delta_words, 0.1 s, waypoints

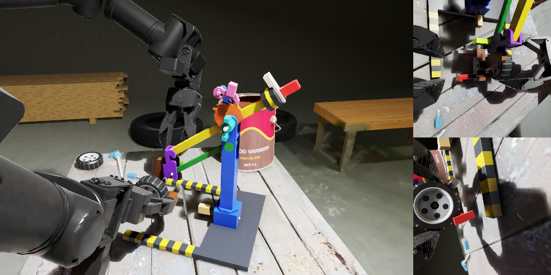R -123 401 577, 16 47 86, -94 -20 29, 78. L -84 360 708, -19 84 -50, -93 0 36, 34. Camera 467, 0 41 91, 100 0 0

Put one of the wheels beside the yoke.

R right 1 down 2 tipaway 0 close 41 L right 0 tipaway 0 open 1
